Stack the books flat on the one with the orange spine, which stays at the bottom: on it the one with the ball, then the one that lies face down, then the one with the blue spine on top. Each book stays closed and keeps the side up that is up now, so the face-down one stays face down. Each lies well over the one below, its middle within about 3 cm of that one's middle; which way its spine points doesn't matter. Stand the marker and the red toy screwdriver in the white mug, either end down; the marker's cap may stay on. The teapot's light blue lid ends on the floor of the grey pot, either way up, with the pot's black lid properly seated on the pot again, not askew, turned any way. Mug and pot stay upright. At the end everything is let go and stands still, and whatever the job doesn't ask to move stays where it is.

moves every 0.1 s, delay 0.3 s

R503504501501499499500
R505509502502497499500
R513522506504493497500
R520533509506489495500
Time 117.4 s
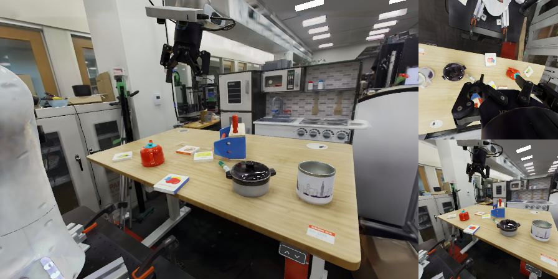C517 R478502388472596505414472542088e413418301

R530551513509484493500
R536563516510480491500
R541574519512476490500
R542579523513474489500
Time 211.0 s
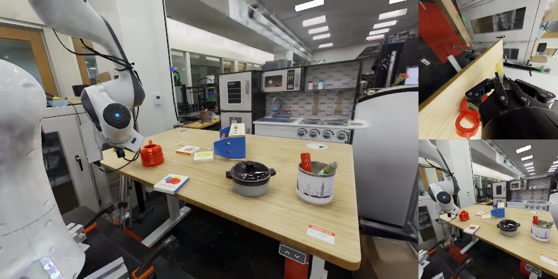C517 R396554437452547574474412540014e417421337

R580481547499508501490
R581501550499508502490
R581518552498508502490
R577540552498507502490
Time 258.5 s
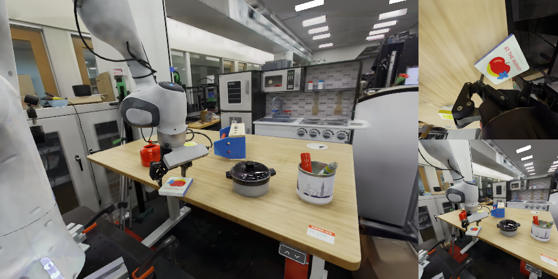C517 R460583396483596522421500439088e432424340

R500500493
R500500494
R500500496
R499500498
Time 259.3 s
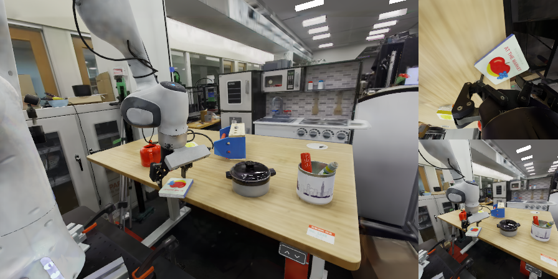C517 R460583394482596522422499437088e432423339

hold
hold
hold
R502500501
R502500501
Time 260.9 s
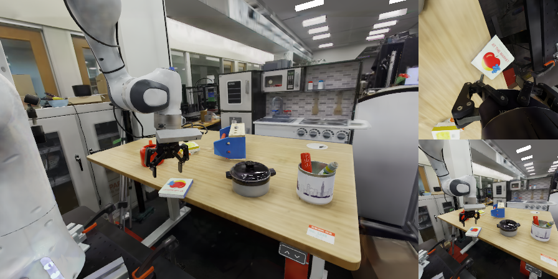C517 R457573391489599487413484453088e425420332

R492488488502520454500e470495480
R491492490511515453500e468495477
R490494490517511454500e468496479
R490495492522508455500e471497485
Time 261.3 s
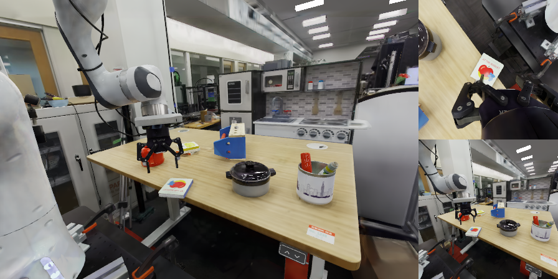C517 R457568386516593468404508474088e419419330

R489496494524506456500e478500496
R490499495523505456500
R490501497522505456500
R491514501518505461500e531520571
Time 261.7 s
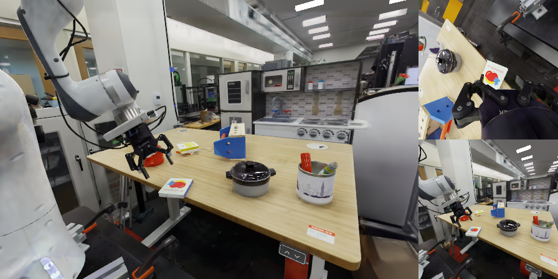C517 R456567382551582476414550487088e413418328

R490532505514506468500e552536601
R489552507508507479500e565550616
R490568507503509489500
R495568505499509498500
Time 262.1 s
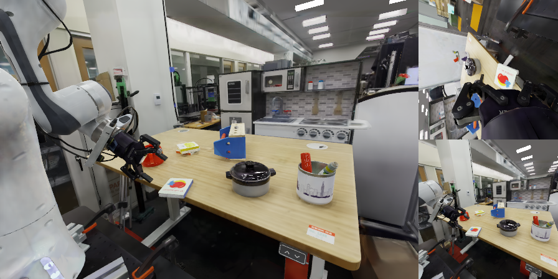C517 R459563378579559485440580502088e412420332

R501560502497507501500
R503544500497505502500
R502530501498502502500
R499520501
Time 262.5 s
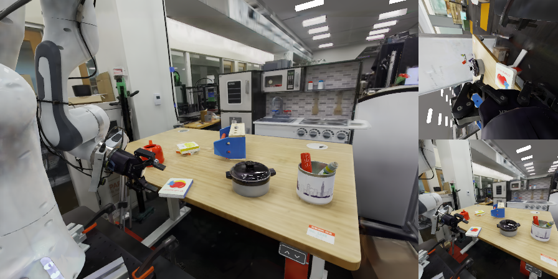C517 R459575379587546483455589511088e426430356

R497515501
R495514500
R494514500
R494514500
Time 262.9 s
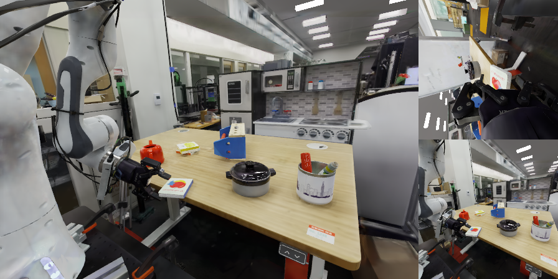C517 R462580379587546482456589511088e431436363

R494514499
R494514500
R494513500
R495510501
R497505501
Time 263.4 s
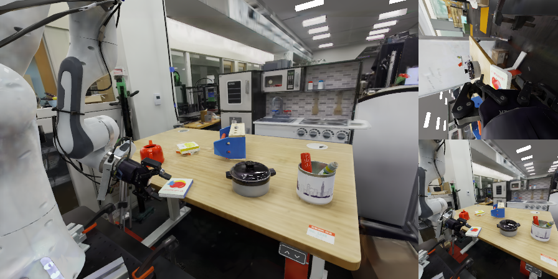C517 R462581379587546482455589511088e431436364

hold
R500498501
R501496500
R501496500
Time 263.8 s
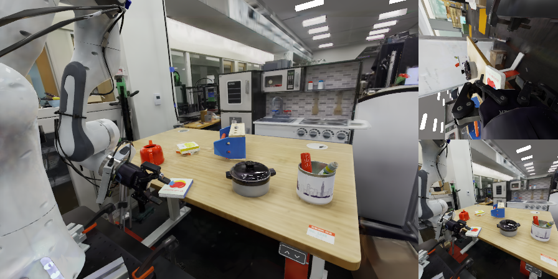C517 R460584379586547481454588510088e432438366

R501496500
R501496500
R501496500
R501496500
R501496500
R501496500
R501496500500500500460
R501496499500500500460
R501497499500500500460
R500498498499500500460
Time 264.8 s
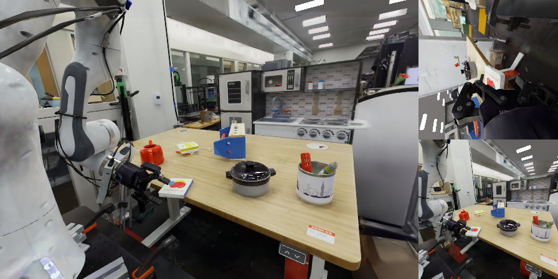C517 R460584379586547481454588511087e432439366

R500493497499500500460
R500488497499500500460
R500472497499500500467
R500459497499501501473
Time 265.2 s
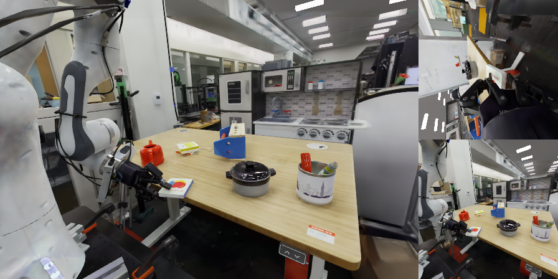C517 R461583379586547481454588511033e431437365

R500448498499501502477
R499442500499501503482
R500444512499501502486
R502447523500501500486
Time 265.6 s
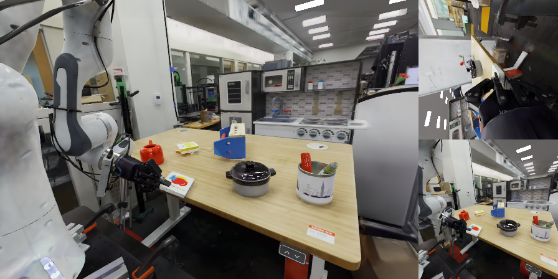C517 R462574380587546481456589510014e426431357

R501456545500502500486
R499465561499504501490
R498476579498505502490
R497483589497507502490
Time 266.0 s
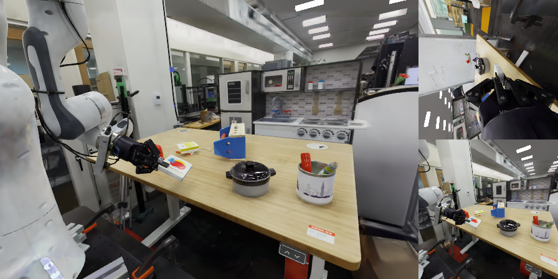C517 R462558385587546483455589511014e418423343

R496496594496508502490
R494510595495509503490
R493522596495510503490
R496529597494510503490
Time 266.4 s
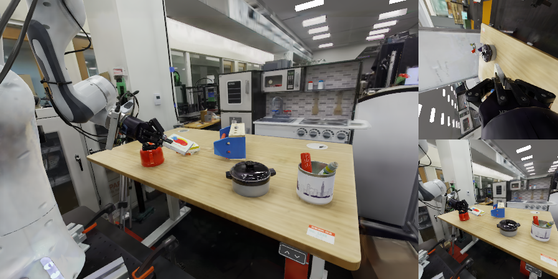C517 R462545410588546485456589514014e419424345

R499532598494509502490e520573589
R502534598494508501490e510580585
R504534589495508500490
R505533579495507499490
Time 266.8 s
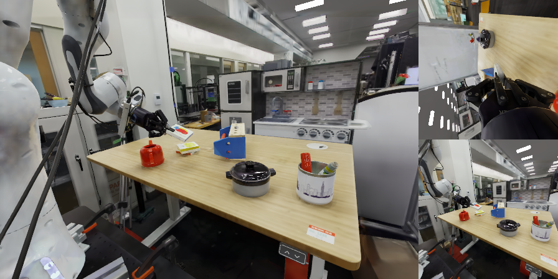C517 R459545437586548481454588516014e424434362

R505537561495507499490
R507540546494507499490
R508543528494506499490
R509543514495506499490
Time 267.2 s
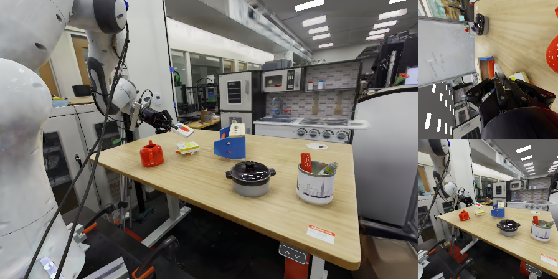C517 R458549462584549479454587517014e425450378

R509539504495505498490
R510533499495504498490
R510527497495504497490
R509523496496504497490
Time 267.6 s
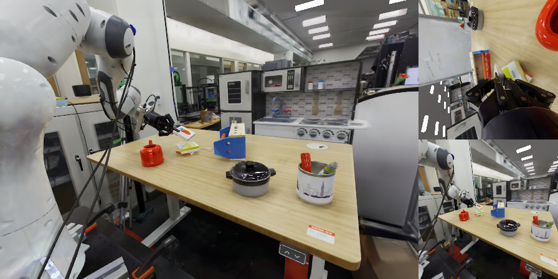C517 R457555470583550477453587517014e424460385

R509520496496504497490
R509519495496504497490
R509519495496504497490
R509519495496504497490
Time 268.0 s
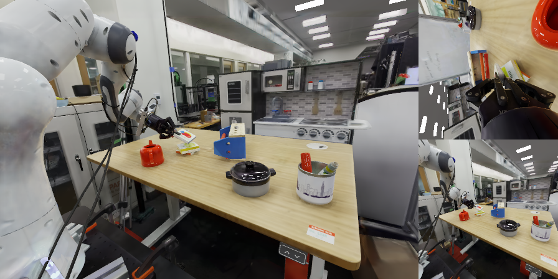C517 R458559470583550476453587516014e424463387

R509519495496504497490
R507520496496503498490
R505519498497502499490
R502515498
R500508499
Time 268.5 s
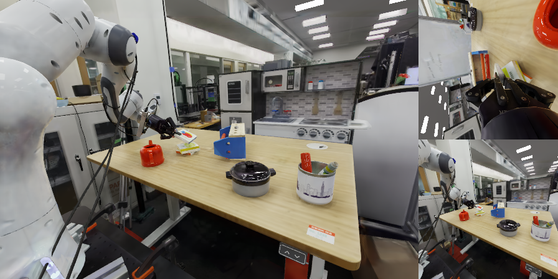C517 R459560469584548474455588516014e424465388

R499502499
R499497500
R499495500
R499496499
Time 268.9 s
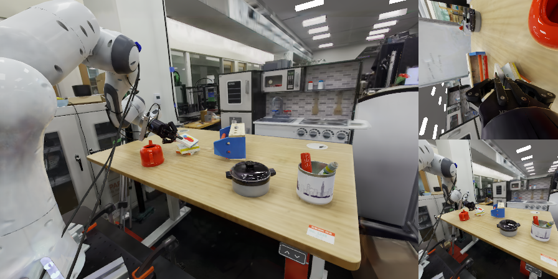C517 R460565469584547472456588515014e424469389

R500497498
R500497497
R500497497
R500497497
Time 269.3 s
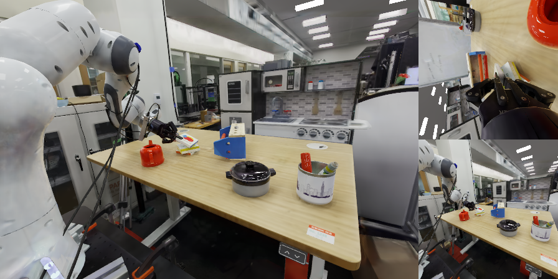C517 R460564470584547472456588515014e424469390

R500497497
R500498497
R500499497
R500500497
R500501497
R501502498
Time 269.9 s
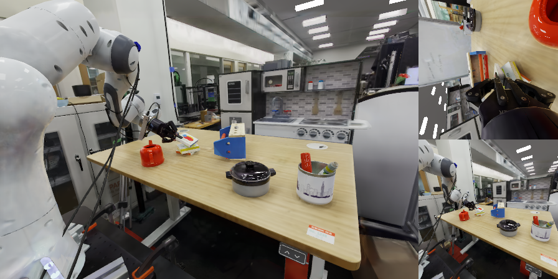C517 R460563470584547472456589515014e424469389

R501502499
R501502500
hold
R499502501
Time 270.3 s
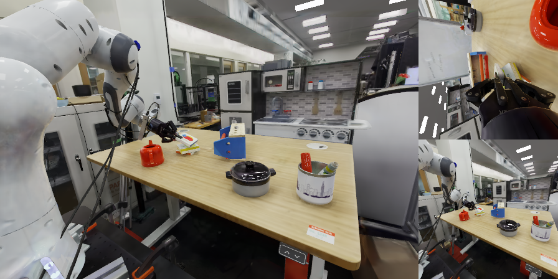C517 R460563469584546472456589514014e424468389

R499502501
R498502501
R498501501
hold
hold
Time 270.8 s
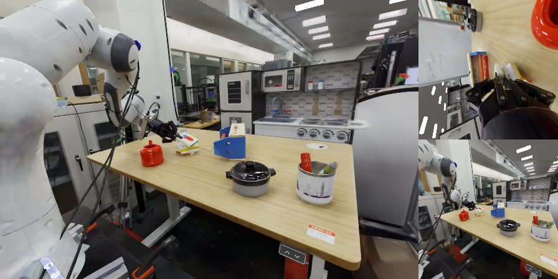C517 R460563469584546472456589514014e424468389

hold
R499501500501501500540
R499501500501501500540
R499501500500501500540
R499501500500501501540
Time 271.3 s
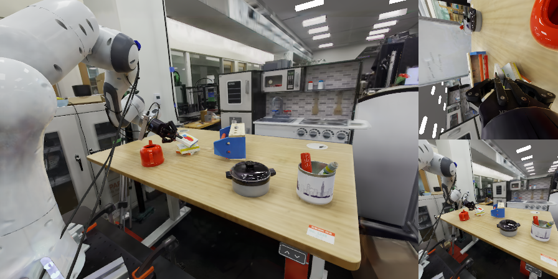C517 R460563469584547472456588514014e424468389

R496501501500500501540
R492501503500500500536
R488501505500500500523
R485501506500500500510
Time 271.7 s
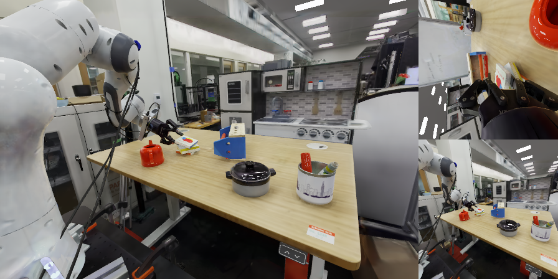C517 R460563469584547472456588515065e424468389

R483501507
R482502507
R482498507
R481495507
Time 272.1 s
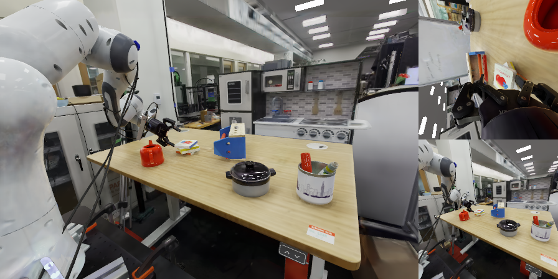C517 R456563470584548473454588515088e423468389

R480485507499502501500
R479476507499502502500
R483469502502502510500
R488463497503501517500
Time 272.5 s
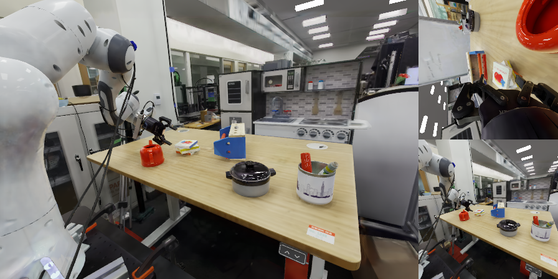C517 R451561472584548474454588516088e421467389

R494462492505500521500
R501463488505498522500
R505471486504497518500
R505480485503497514500
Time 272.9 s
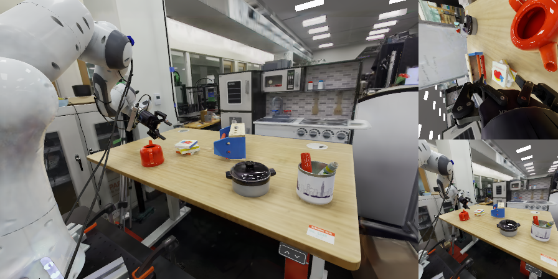C517 R444552473576560474444580521088e422461386

R502490487501497509500
R500497490500497507500e503482485
R499500493499497504500
R500500496499497503500
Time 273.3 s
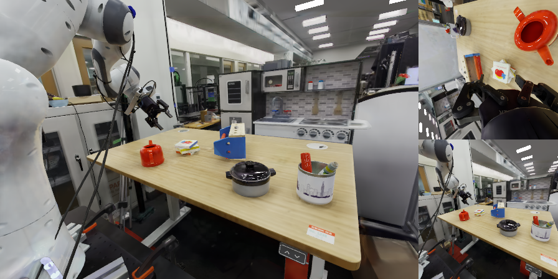C517 R446543470564574478431568526088e428450378

R502499498499497502500
R504499499
R505499499
R505500498
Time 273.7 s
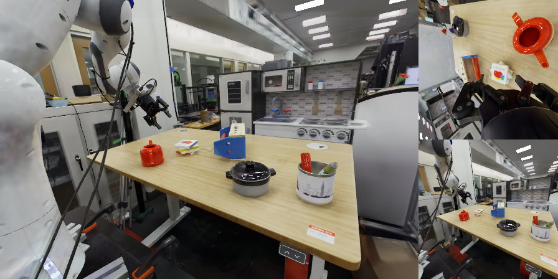C517 R444543469561576479428565526088e429447375

R505500498
R504499499
R502499499
hold
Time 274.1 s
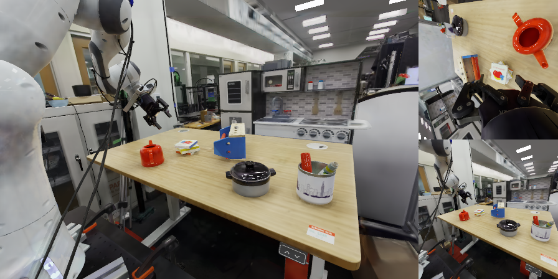C517 R445543469561577479428564525088e429446375

hold
hold
hold
hold
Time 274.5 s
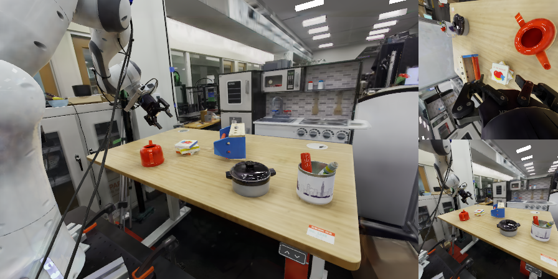C517 R445543469561577480427564524088e429445374

hold
hold
hold
hold
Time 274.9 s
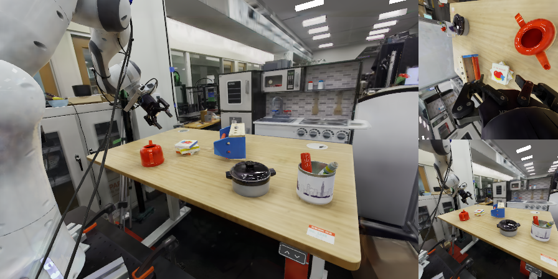C517 R445543469561577480427564524088e429445374

hold
hold
hold
hold
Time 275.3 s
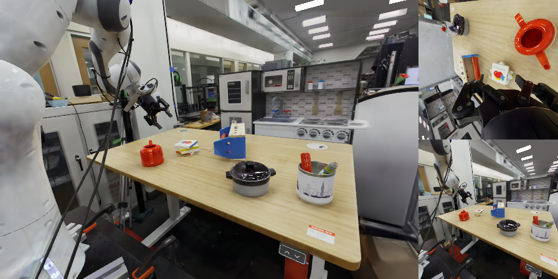C517 R445543469561577480427564524088e429445374

hold
hold
hold
hold
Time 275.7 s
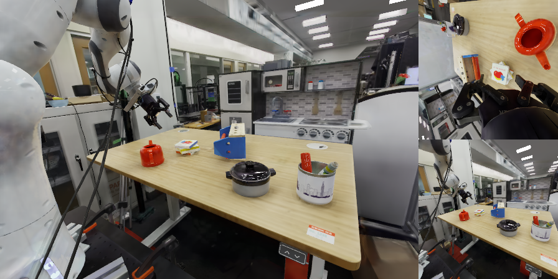C517 R445543469561577480427564524088e429445374

done
